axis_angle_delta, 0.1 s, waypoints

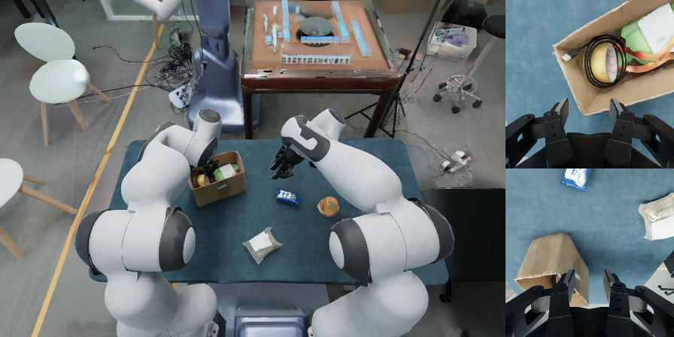R 512 -38 249, -8 55 -83, -100 -9 4, 35. L 522 263 224, 0 28 -96, -4 -96 -28, 50. Camera -101 7 1182, 56 4 -83, 3 -100 -2

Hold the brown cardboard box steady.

right position: 6.1 7.0 -2.0; rotation: 0.94 0.18 0.29 10.6
left position: 4.1 0.3 -2.2; rotation: 0.13 -0.03 0.99 14.8
